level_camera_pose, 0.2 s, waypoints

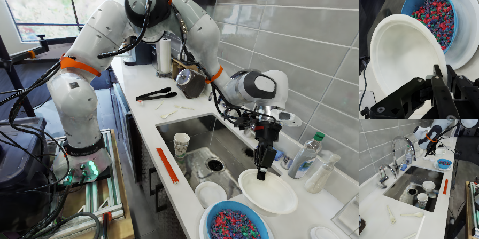R 276 439 363, -19 71 -68, 14 70 70, 12. Camera 774, 3 55 83, 100 -5 0
R569610341481571432514570570012

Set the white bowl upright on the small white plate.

R567610351486574434513567573013
